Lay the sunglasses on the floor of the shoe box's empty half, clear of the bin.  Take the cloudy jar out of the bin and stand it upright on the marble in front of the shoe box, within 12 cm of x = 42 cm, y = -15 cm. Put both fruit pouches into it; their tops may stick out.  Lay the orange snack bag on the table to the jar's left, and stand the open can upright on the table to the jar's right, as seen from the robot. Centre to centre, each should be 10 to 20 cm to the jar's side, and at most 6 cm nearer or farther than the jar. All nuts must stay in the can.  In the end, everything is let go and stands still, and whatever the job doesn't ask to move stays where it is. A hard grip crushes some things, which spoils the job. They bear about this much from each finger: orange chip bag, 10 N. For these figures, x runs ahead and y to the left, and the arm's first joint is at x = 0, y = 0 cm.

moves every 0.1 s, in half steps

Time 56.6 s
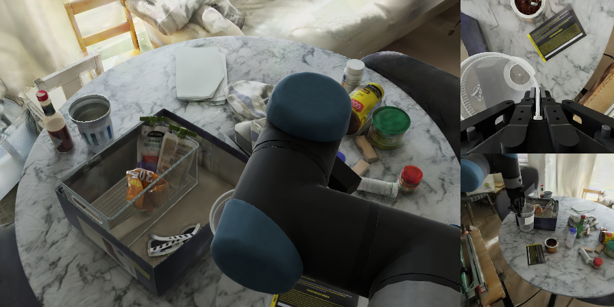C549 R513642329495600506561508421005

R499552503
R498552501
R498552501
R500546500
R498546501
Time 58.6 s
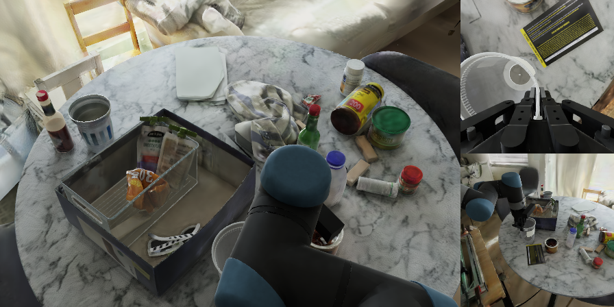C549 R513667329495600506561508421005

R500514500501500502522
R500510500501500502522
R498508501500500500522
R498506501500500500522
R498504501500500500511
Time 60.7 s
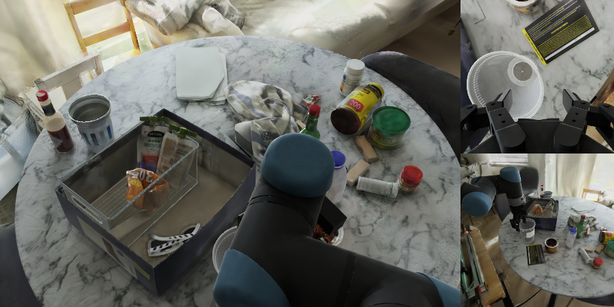C549 R513662329495600506561508421066

R502488504500500500514
R502490504502500499514
R501492502
R501494502
R501496502
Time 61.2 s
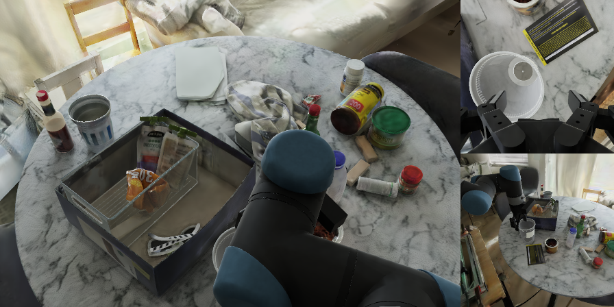C549 R513661329495600506561508421080

hold
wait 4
R500498504
R500492522498496501500
R498482548498492501500
R494474582497486499500
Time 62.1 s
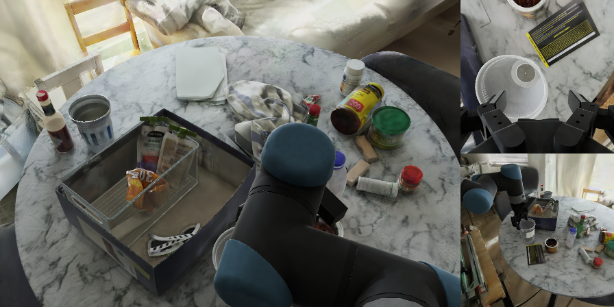C549 R513659332495600507562508422080

R487464617497480499500
R479460649496476497500
R468458675496472497500
R452460697495468496500
R437466711494466497500
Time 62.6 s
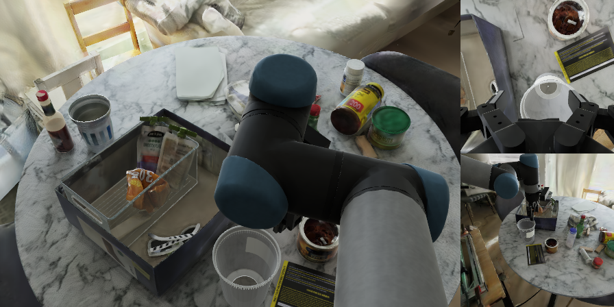C549 R509652355496600505571507430080

R418476719494464497500
R403486720494462497500
R388500712495462496500
R377512700495462496500
R369522682495464496500
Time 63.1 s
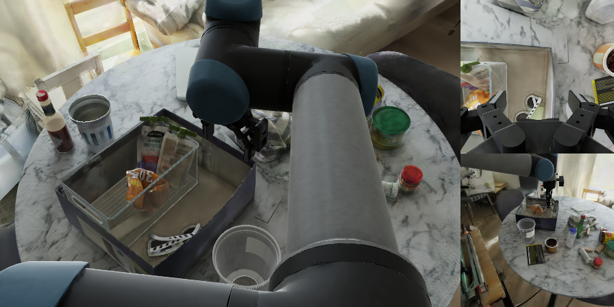C549 R495649387498600503583504444080

R367530660495466496500
R373536637495470496500
R384538611495474496500
R402536585496478497500
R427530559496484497500
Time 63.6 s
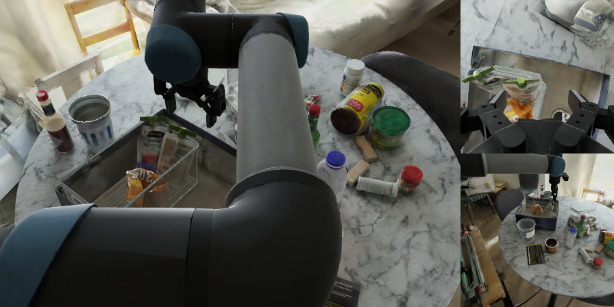C549 R477653407499600501590501457080

R453524536497488499500
R474518518497494499500
R486514507
R495512503
R497510499
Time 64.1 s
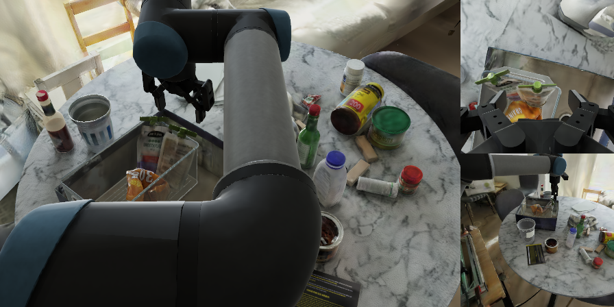C549 R473655411500600501592500460080

R499510498
R499508498
R500506500
hold
hold
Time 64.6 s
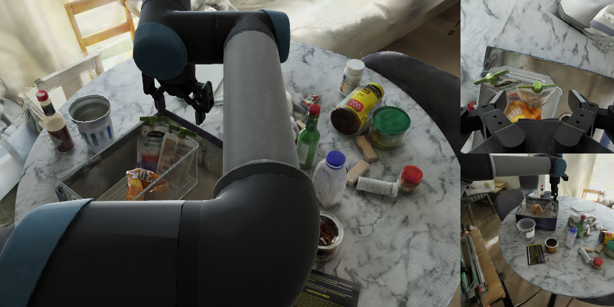C549 R473656411500600500592500460080

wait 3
R501510502
R502522504
R503534505
R505532504
R504538503
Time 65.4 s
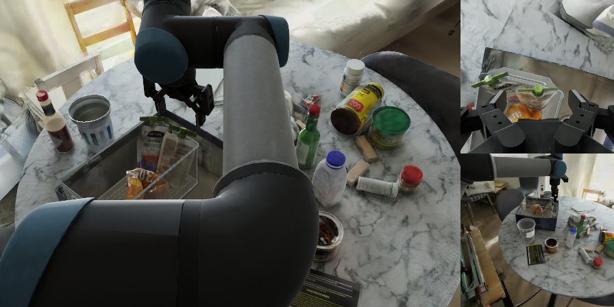C549 R473659411500600500592500461080

R504540503
R504546503
R505540502
R504532500
R504526500
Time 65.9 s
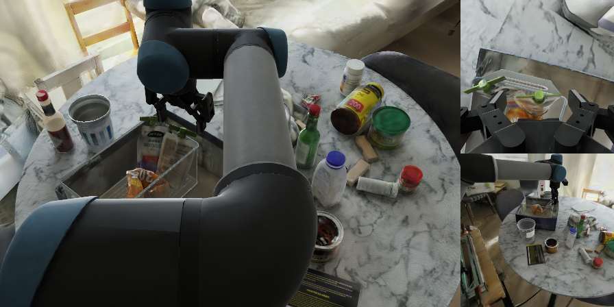C549 R473664412500600500592500461080

R504518500500500500460
R504512500500500500460
R504508500500500500460
R504506500
R504506498500500500460
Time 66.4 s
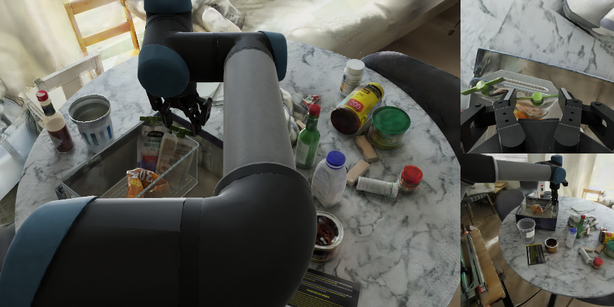C549 R473665412500600500592500461054

R504504498500500500460
R504504498500500500460
R504502500500502500460
hold
hold
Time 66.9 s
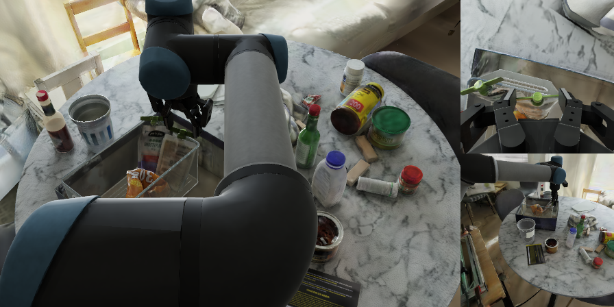C549 R473666412500600500592500461055

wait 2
R499486498505500497490
R497474495511500494490
R496462493514500493490
R494454492519500492490
R491450491524498490490
R490446489528498490490
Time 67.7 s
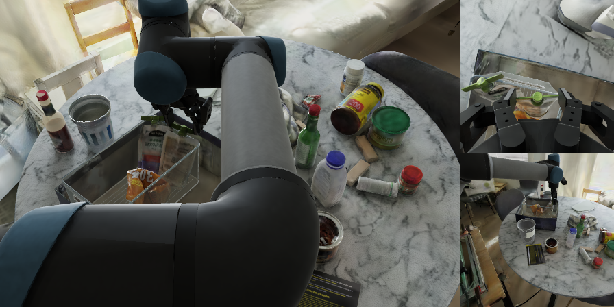C549 R474662411504600507592500460055

R489446488534498487490
R487450489530498489490
R486448487532498488490
R486448487534500487490
R486446487536500486490
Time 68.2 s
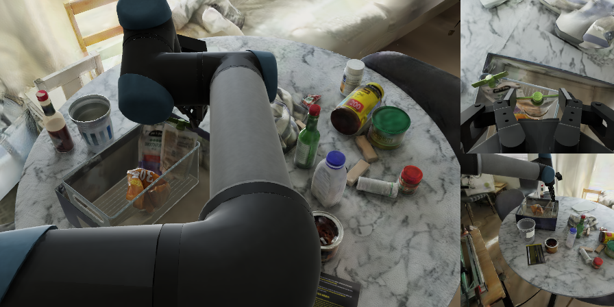C549 R473656409510597523592500460055

R487450489531500486490
R489448488531498486490
R489446488533498485490
R489444488536498486490
R487448489532498488490
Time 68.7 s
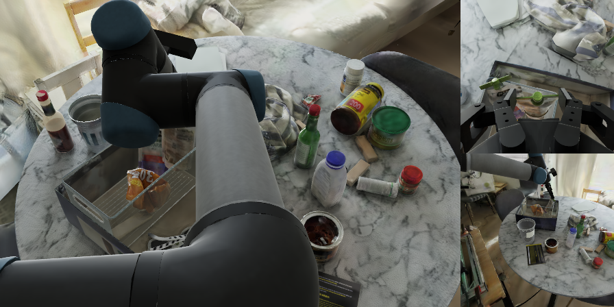C549 R472650408517591538592500460055

R487448489527498491490
R487446489520498492490
R488444490517498493490
R488442490515498494490
R488442490515498494490
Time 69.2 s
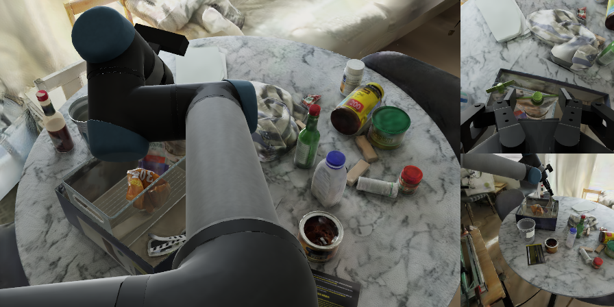C549 R472643406521585548592500460055

R490442489513498495490
R489440488513498495490
R490442489513498495490
R488442490513498495490
R488442490513498495490
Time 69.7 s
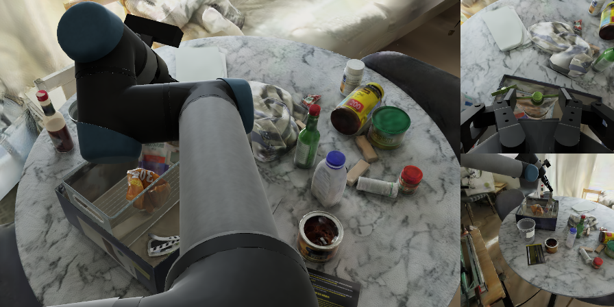C549 R471636405523582553592500460055

R488440490512498493490
R488440490512498493490
R490440489512498493490
R491452491511498494490
R492464493508498498490
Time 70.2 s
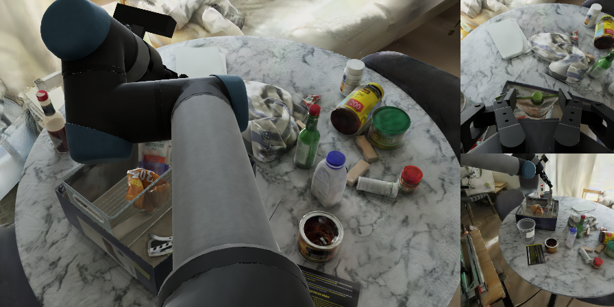C549 R471629404525578557592500460055

R491476496
R492482497
R492486497
R492488497
R492490497
